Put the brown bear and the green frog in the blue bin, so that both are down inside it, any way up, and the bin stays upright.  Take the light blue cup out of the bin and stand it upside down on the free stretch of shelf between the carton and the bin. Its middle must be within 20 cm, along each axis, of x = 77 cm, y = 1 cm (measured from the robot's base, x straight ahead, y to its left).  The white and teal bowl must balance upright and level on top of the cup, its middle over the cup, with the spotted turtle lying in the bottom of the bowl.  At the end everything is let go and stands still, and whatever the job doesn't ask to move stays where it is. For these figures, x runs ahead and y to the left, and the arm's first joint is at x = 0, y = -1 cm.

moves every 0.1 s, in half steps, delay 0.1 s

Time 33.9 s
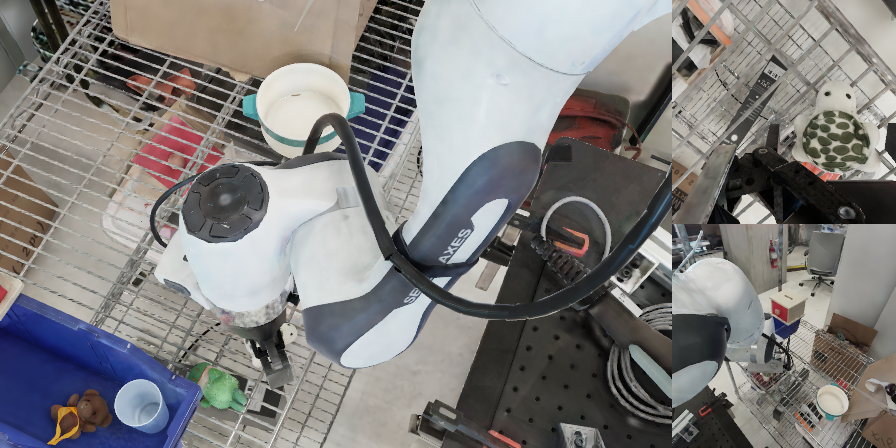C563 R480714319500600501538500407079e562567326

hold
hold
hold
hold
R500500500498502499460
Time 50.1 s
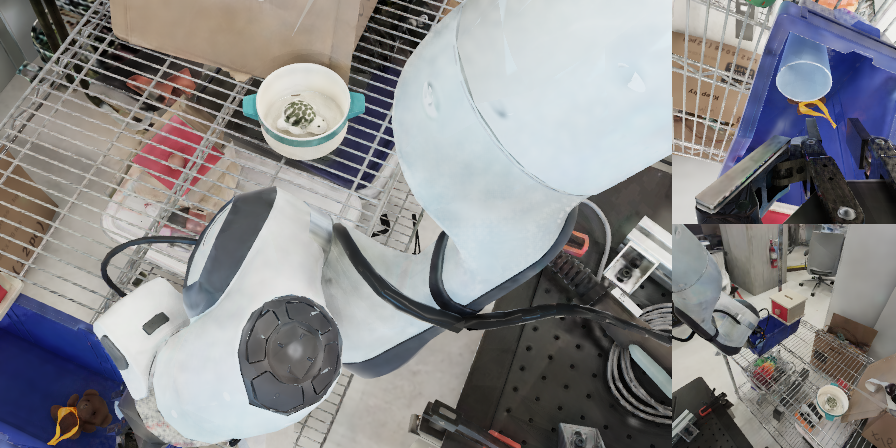C563 R448684291447585509498509400027e559555300

R498556503
R494562501
R486562500
R479556499
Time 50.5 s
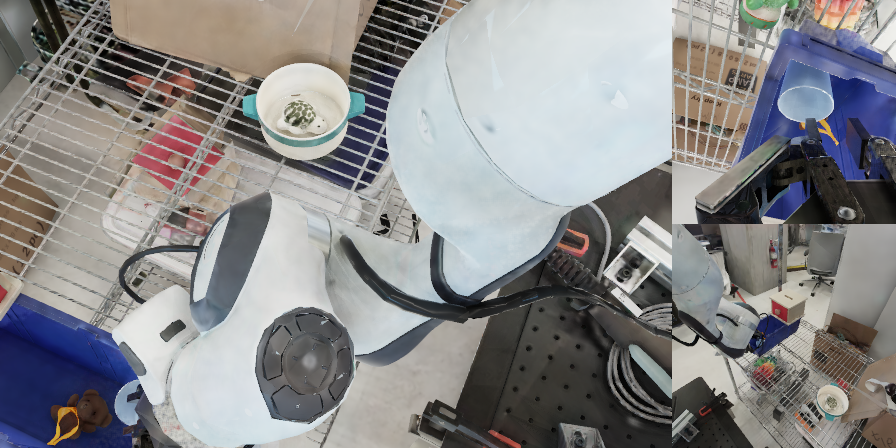C563 R451689292448585510497510401027e558557299

R475552498
R476548497
R478544498
R478536498
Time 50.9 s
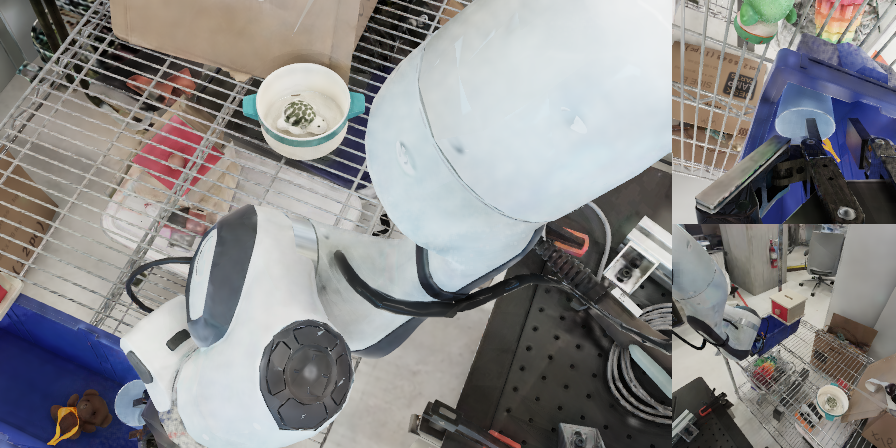C563 R451694292448585510497510401027e555560299

R479528499
R481520497
R481518497
R483516496
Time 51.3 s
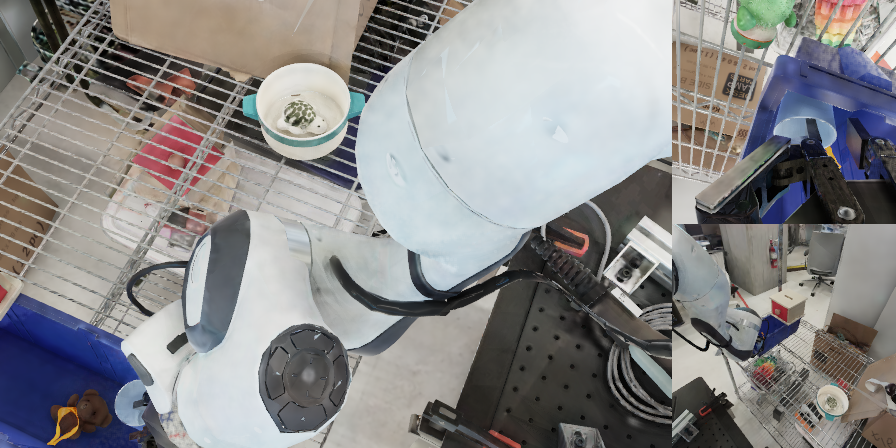C563 R450696292448585510497510401027e554562299

R483516496
R486516496
R490514496
R495508497
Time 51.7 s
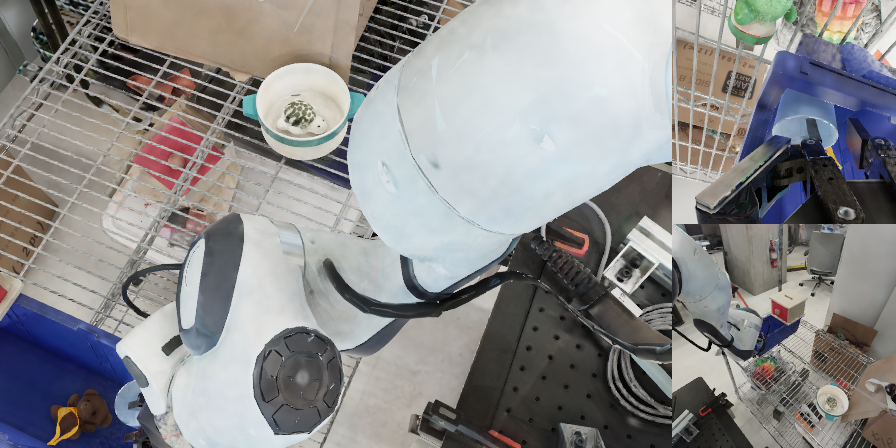C563 R448697292448585510497510401027e553564299

hold
hold
R503494499
R503496499
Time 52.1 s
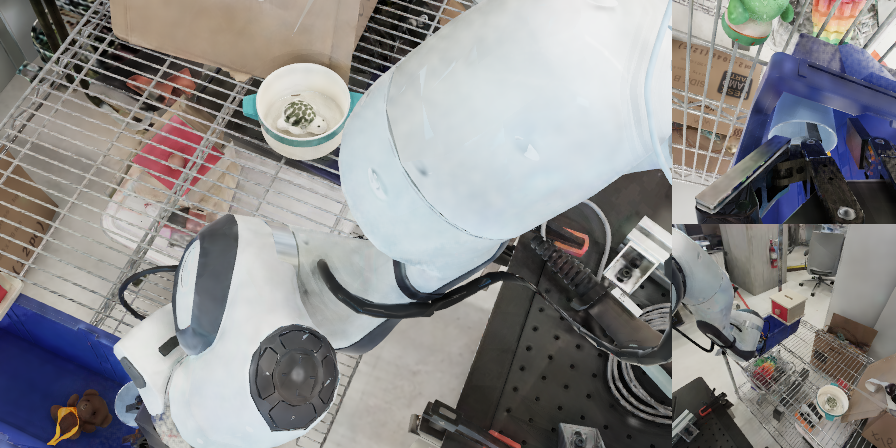C563 R448698292447585508498509400027e552566299

R503496499
R504496500
R504496500
R504496500
R504496500
R504496500
R504496500
R504496500
R504496500
R504498500
R504498500
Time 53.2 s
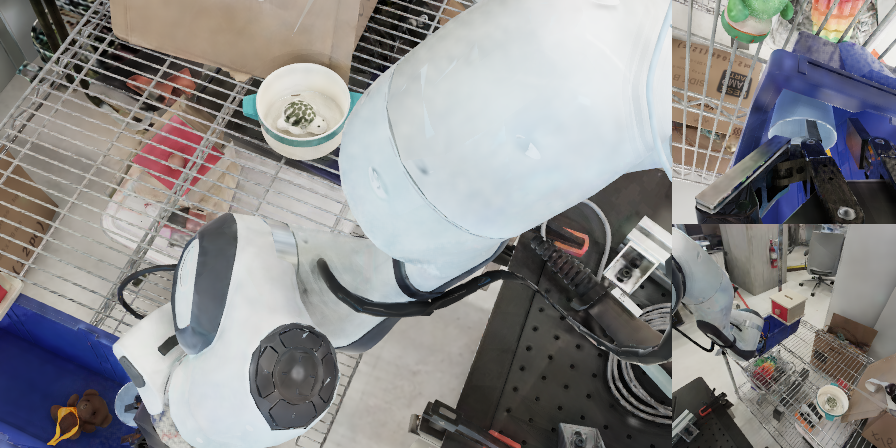C563 R447698292447585508498509400027e552565299

R504500500
hold
hold
hold
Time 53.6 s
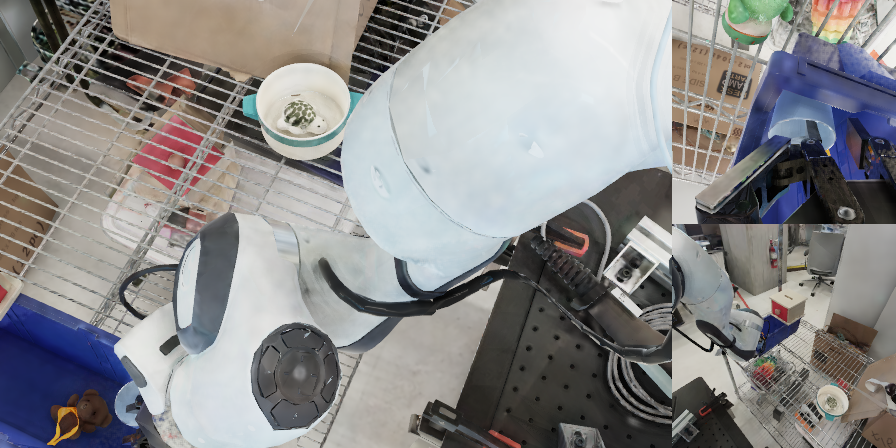C563 R448698291447585508498509400027e553565299

hold
hold
R499500502500500500472
R499500502500500500472
R499500502500500500476
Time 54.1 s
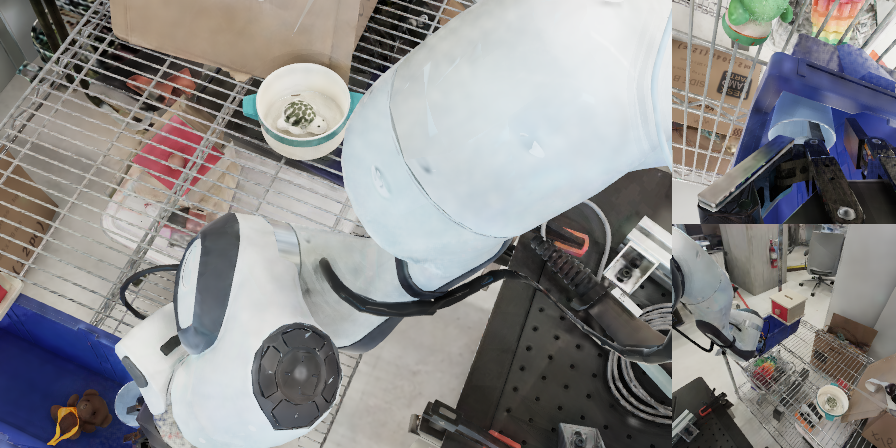C563 R448698291447585508498509400018e553565299

R499500502500500500486
R500500500500500500494
R500500500500500500494
R500500500500500500494
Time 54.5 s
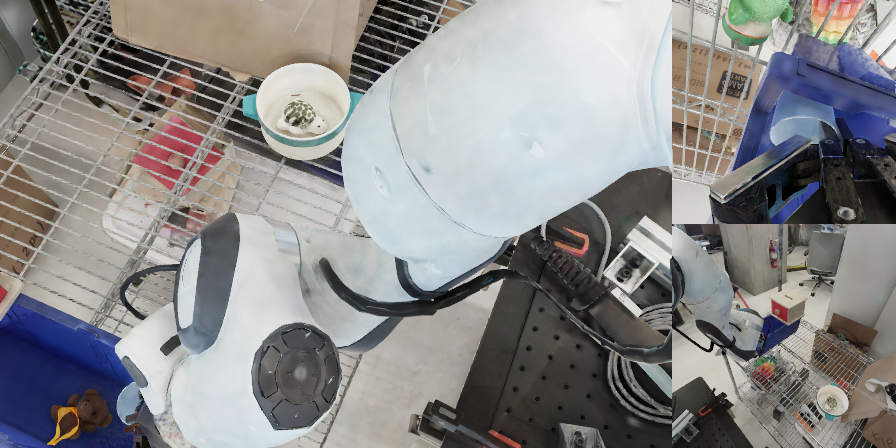C563 R448698291447585508498509400006e553565299

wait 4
R499488502
R497474501
R496450502
R496432502
R500420504506496499494
R503414507509492496494
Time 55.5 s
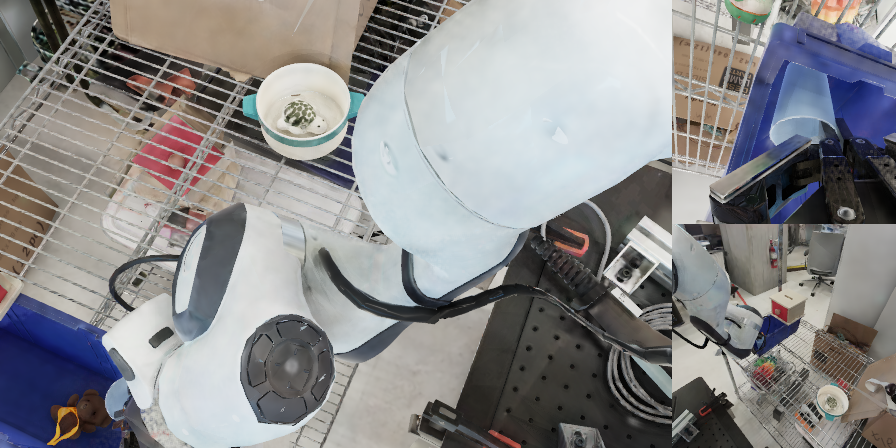C563 R446691291447584508497508400006e555561299

R505412508519484493494
R507412507528478489494
R510398511541466484494
R512384515551460480494
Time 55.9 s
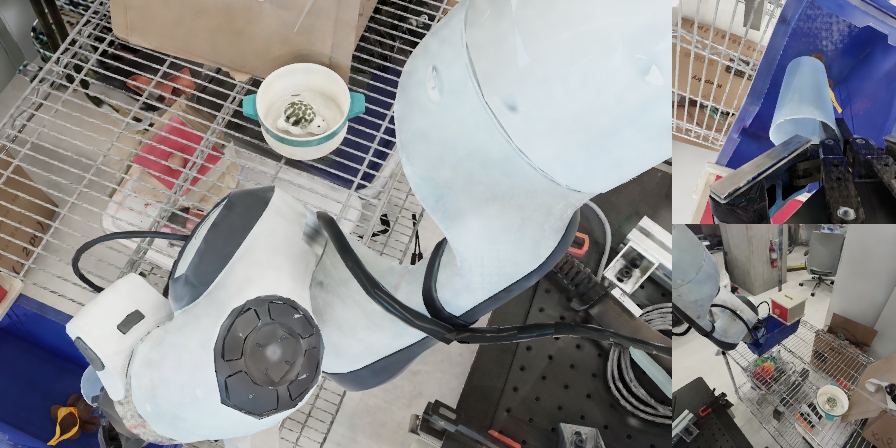C563 R444678292447584512504517402006e561553299

R521376527557454477494
R527374539559452474494
R546408562559452471494
R559442578556452467494
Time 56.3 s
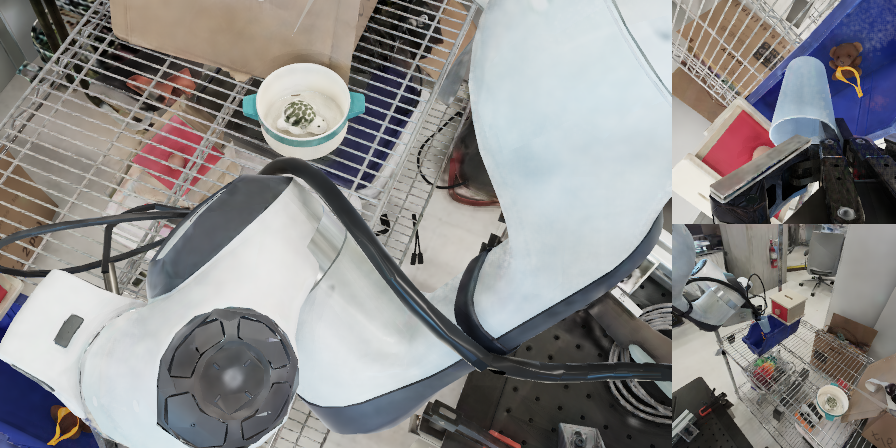C563 R445660296451583526528543414006e570544299

R570496587555452466494
R572532588554452463494
R566560582555450462494
R560572576554450461494
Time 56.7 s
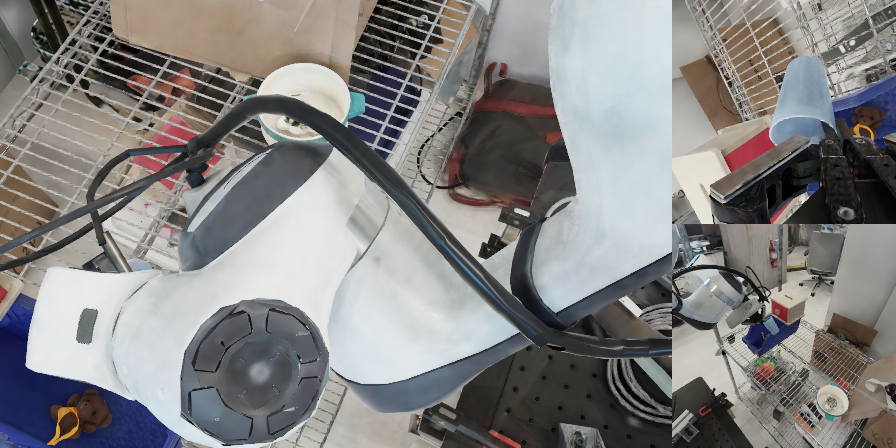C563 R455658309458582539554558438006e576539299

R552578571555452459494
R543586566553452458494
R538594560552452455494
R533598556551452454494
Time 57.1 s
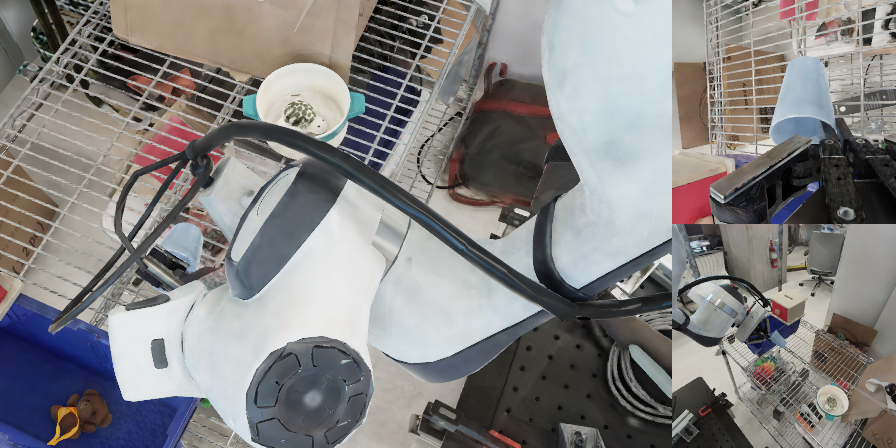C563 R466669320464577552576557469006e574541299

R531604555552454452494
R529608554551456450494
R529614554551458447494
R528618553549458446494
